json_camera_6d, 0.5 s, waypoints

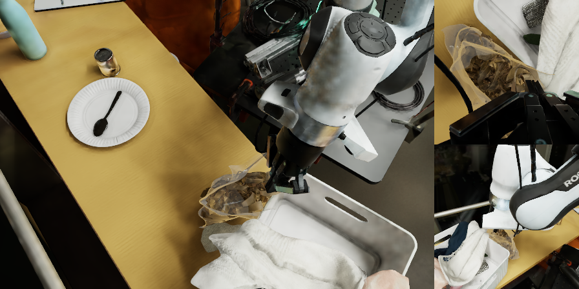R 105 78 723, -24 64 73, 25 77 -59, 4. Camera 919, 0 -46 -89
{"arm": {"position": [0.105, 0.078, 0.723], "rotation": [0.939, -0.047, 0.341, 0.252, 0.769, -0.587], "gripper": 0.004}}

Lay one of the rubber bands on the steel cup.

{"arm": {"position": [0.079, 0.024, 0.683], "rotation": [0.939, -0.048, 0.340, 0.252, 0.769, -0.588], "gripper": 0.000}}
